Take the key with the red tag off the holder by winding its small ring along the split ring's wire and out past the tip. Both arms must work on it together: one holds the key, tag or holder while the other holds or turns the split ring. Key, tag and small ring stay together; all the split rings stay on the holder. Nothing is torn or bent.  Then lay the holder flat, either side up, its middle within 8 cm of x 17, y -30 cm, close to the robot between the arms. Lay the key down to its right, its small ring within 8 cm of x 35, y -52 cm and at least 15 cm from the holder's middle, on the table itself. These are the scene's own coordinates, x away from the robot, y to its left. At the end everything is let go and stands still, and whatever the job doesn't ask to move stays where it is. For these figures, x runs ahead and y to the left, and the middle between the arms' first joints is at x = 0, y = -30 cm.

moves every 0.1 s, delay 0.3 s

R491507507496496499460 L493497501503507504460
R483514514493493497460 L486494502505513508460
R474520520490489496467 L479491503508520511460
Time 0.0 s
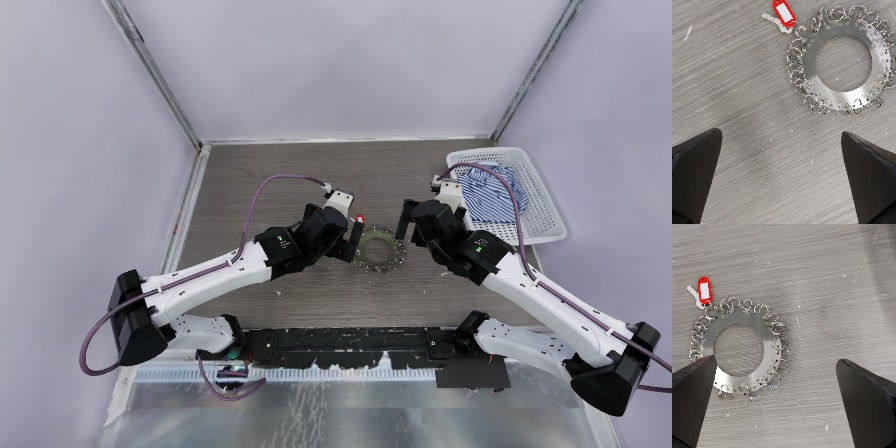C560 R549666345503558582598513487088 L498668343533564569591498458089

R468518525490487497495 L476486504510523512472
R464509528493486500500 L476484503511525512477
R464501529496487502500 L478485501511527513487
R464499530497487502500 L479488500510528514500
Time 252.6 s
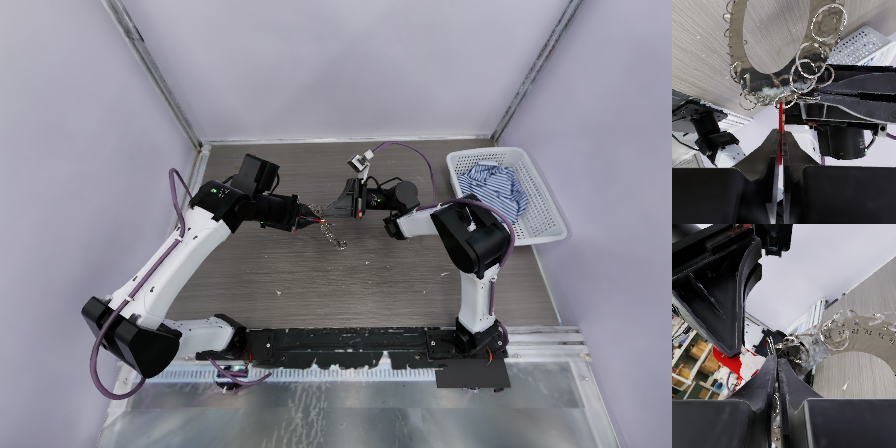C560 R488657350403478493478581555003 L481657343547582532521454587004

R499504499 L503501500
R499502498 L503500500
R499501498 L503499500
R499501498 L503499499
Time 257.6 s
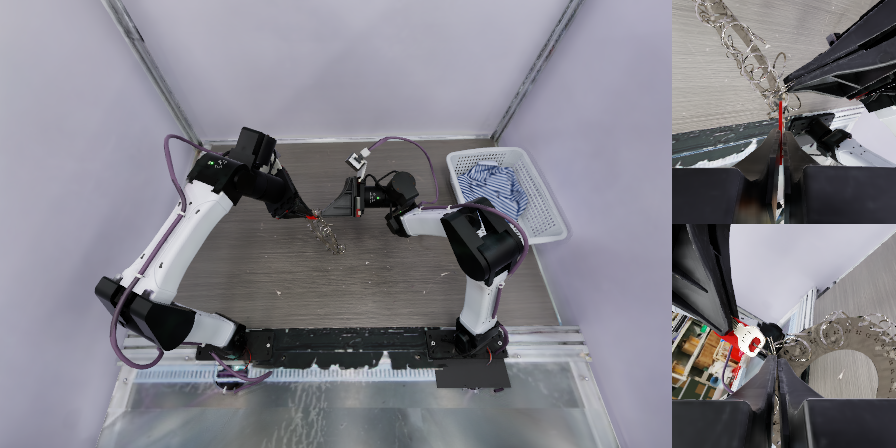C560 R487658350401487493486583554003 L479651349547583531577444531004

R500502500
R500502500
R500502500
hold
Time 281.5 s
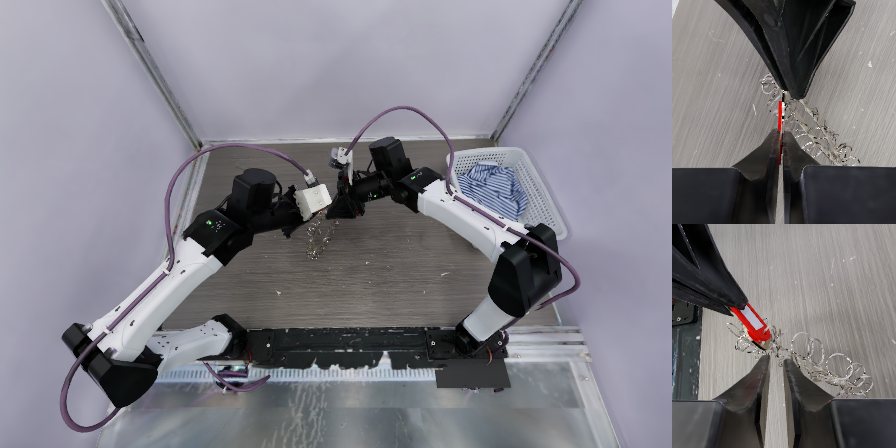C560 R490656348407536497509530595011 L488646345569552550539532414004

R495504500
R497505501
R499504501
R500503500
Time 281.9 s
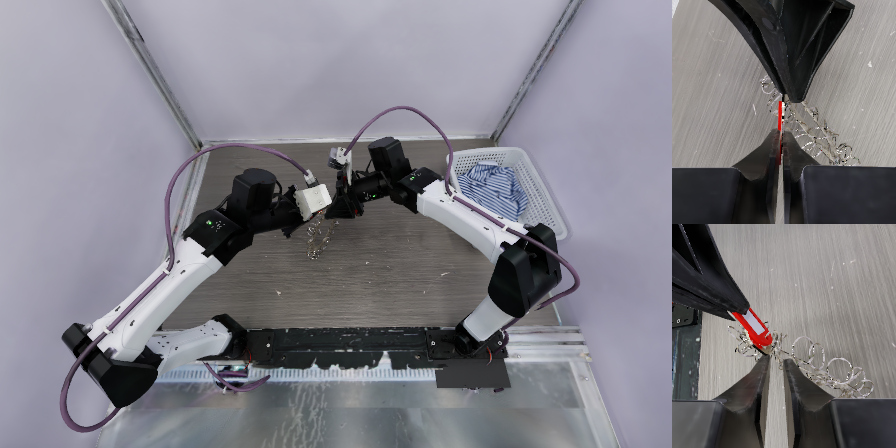C560 R489656348407536497508529595011 L488646345569552550539532414004

hold
hold
hold
hold
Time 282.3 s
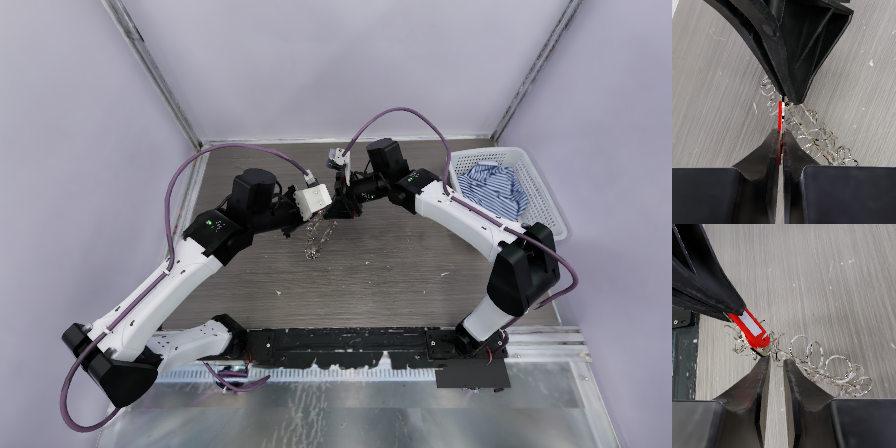C560 R488657348407536498509529595011 L488646345568553551539532414004

hold
hold
hold
hold
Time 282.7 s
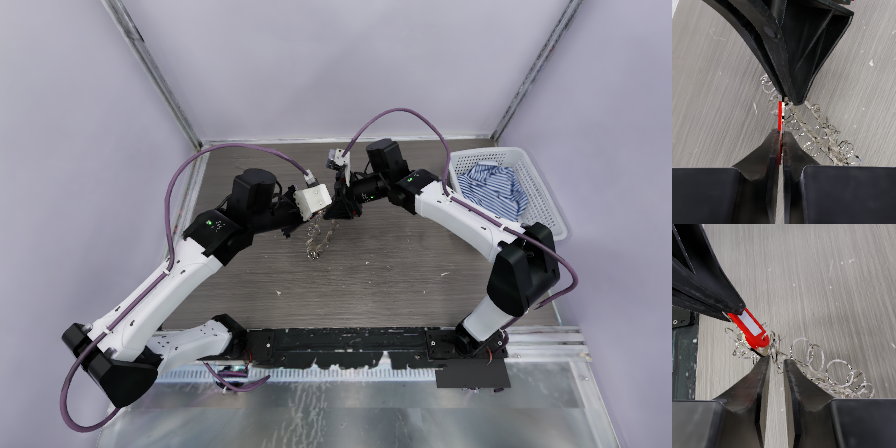C560 R488657348407536498509529595011 L488646345568553551539532414004

hold
hold
hold
hold
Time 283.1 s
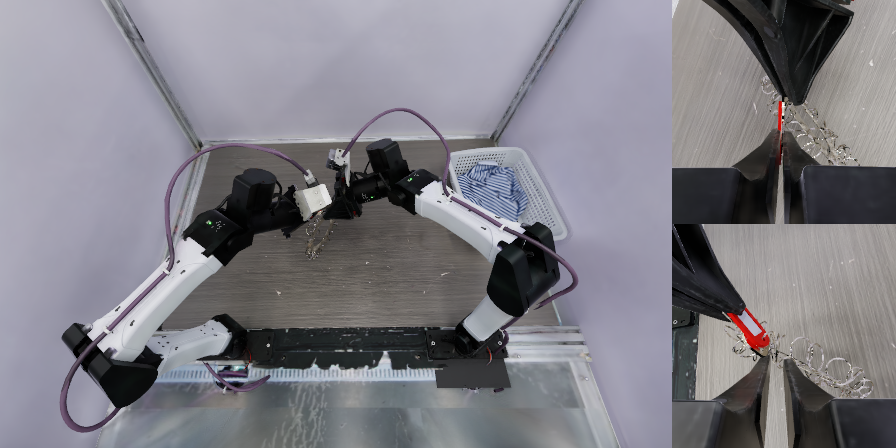C560 R488657348407536498509529595011 L488646345568553551539532414004

hold
hold
hold
hold
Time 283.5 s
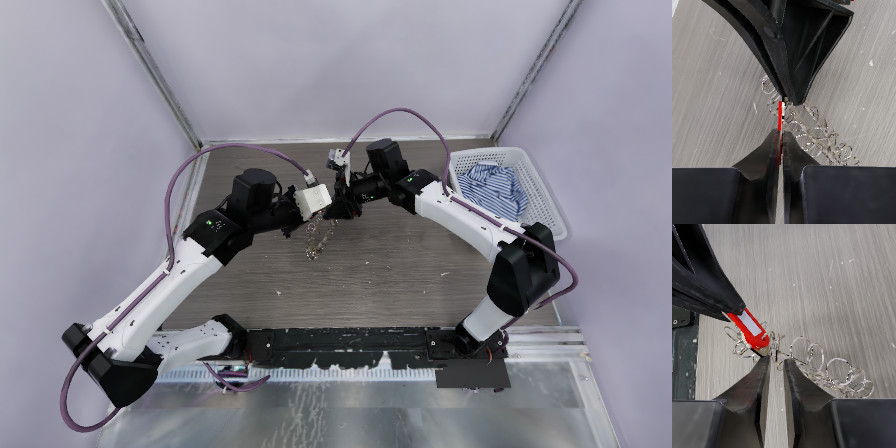C560 R488657348407536498509529595011 L488646345568553551539532414004

hold
hold
hold
hold
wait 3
